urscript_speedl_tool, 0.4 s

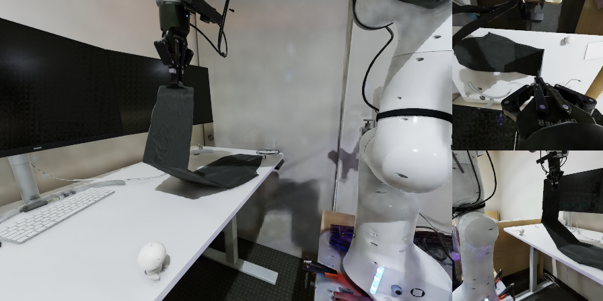R -135 -81 545, -9 99 7, -44 2 -90, 9. Camera 300, -1 24 97, 100 4 0

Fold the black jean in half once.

speedl(in_tool([0.001, -0.116, -0.036, 0.01, -0.01, 0.04]), a=5)
rq_move(255)
